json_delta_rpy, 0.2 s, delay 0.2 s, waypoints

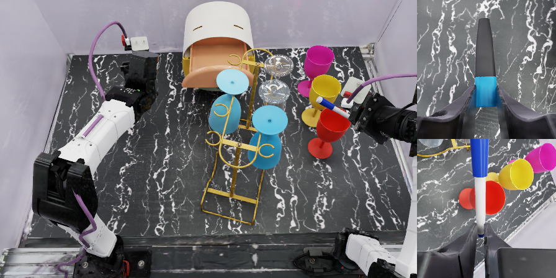R 241 -286 317, 66 45 -61, 75 -49 44, 9. L 451 237 203, 82 27 -50, 23 -96 -14, 24. Camera -173 23 951, 51 2 -86, -1 -100 -3

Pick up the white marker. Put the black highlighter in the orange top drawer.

{"right": {"position": {"x": 20.9, "y": 23.6, "z": 28.7}, "rotation": {"roll": 2.2, "pitch": -5.0, "yaw": 6.2}, "grip": 0.00}, "left": {"position": {"x": 6.9, "y": -24.9, "z": 10.4}, "rotation": {"roll": -0.5, "pitch": 1.5, "yaw": -10.9}, "grip": 0.00}}
